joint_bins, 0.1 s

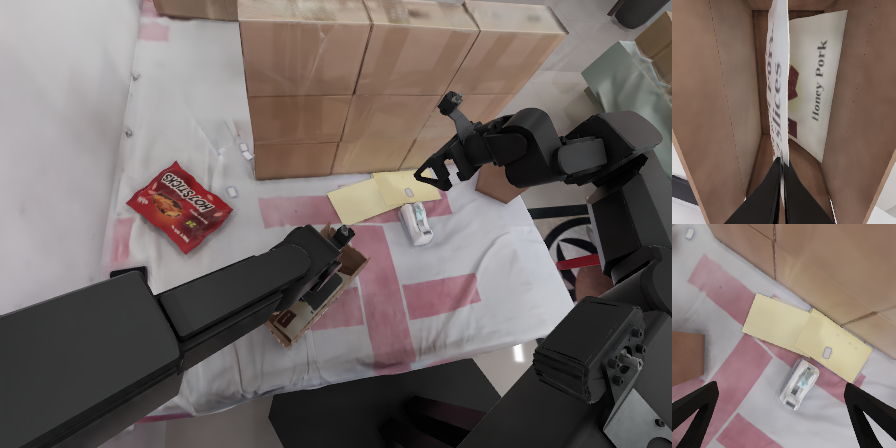R joints -73 56 70 -137 -63 -66 89, 481 -222 272, 46 9 -88, 20 -98 0, 99. L joints 101 -34 -117 124 91 11 -67, 426 112 172, 0 1 -100, -97 -23 0, 2. Torso joints 220. Base. Camera 337 208 711, 27 -37 -89, -56 -81 17

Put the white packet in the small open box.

128 128 128 128 128 128 128 253 122 128 129 128 121 129 124 0 128 128 128 128
